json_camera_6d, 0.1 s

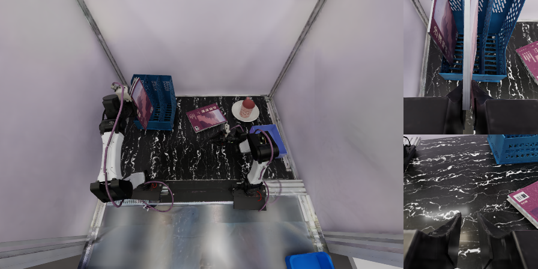R 58 34 985, -99 -7 8, 11 -84 54, 23. L -360 -146 832, 1 -59 81, 100 -1 -1, 6. Camera 975, 1 -50 -86
{"right": {"position": [0.058, 0.034, 0.985], "rotation": [-0.032, -0.541, -0.840, 0.107, -0.838, 0.535], "gripper": 0.023}, "left": {"position": [-0.360, -0.146, 0.832], "rotation": [-0.012, -0.809, -0.588, 1.000, -0.005, -0.013], "gripper": 0.006}}

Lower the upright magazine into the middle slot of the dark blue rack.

{"right": {"position": [0.058, 0.034, 0.985], "rotation": [-0.032, -0.541, -0.841, 0.107, -0.838, 0.535], "gripper": 0.023}, "left": {"position": [-0.356, -0.187, 0.851], "rotation": [-0.001, -0.776, -0.630, 1.000, 0.007, -0.011], "gripper": 0.000}}
